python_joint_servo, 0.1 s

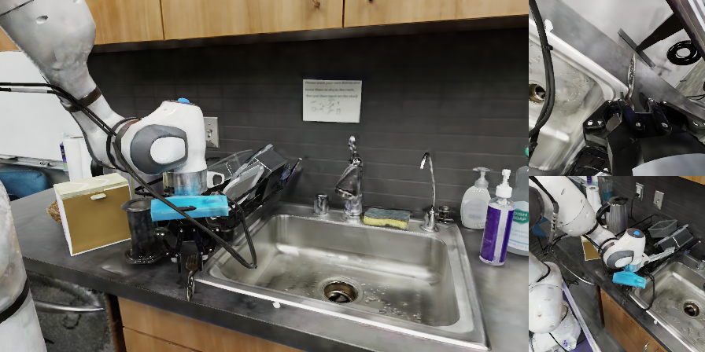R joints -20 -13 21 -162 7 146 -49, 348 -9 24, -6 -1 -100, -67 74 3, 40. Camera -115 -497 422, 81 51 -29, 53 -85 -2
arm.servo_j([-0.353, -0.231, 0.361, -2.828, 0.121, 2.540, -0.849])
arm.gripper.move(0.040)

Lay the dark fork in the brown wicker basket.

arm.servo_j([-0.358, -0.206, 0.366, -2.839, 0.113, 2.586, -0.839])
